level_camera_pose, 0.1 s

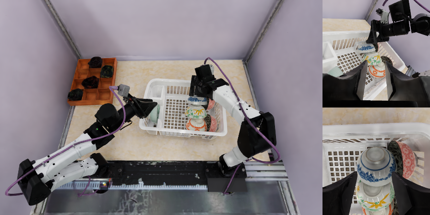R 181 793 526, 3 78 62, 99 6 -12, 69. L -59 647 387, 72 -3 69, 57 -52 -63, 34. Camera 947, -2 87 48, 100 3 0
R545698381503578562599506488069 L485662347572497569557448437034

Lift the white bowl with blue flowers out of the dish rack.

R545698384506580560599501488068 L485663347572498569558448438034
